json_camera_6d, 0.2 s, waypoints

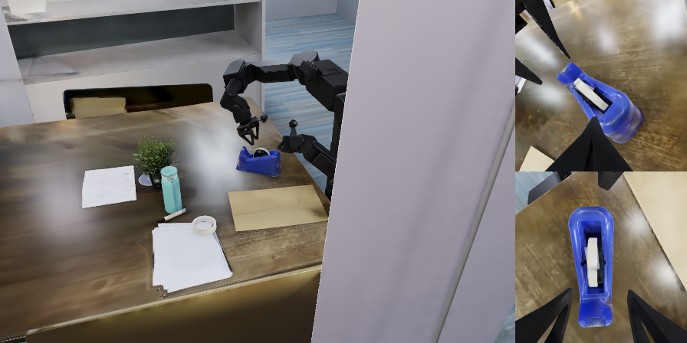R -16 -142 2092, 38 85 37, -33 50 -80, 55. L 98 -109 2060, -62 9 78, 78 8 62, 0. Camera 1228, 0 -83 -56
{"right": {"position": [-0.016, -0.142, 2.092], "rotation": [0.862, -0.178, -0.475, -0.335, 0.504, -0.796], "gripper": 0.055}, "left": {"position": [0.098, -0.109, 2.060], "rotation": [0.008, -0.993, 0.118, 0.783, 0.080, 0.617], "gripper": 0.000}}

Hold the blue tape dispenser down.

{"right": {"position": [-0.012, -0.139, 2.092], "rotation": [0.875, -0.188, -0.445, -0.285, 0.543, -0.790], "gripper": 0.056}, "left": {"position": [0.098, -0.119, 2.063], "rotation": [0.037, -0.991, 0.125, 0.787, 0.106, 0.607], "gripper": 0.000}}
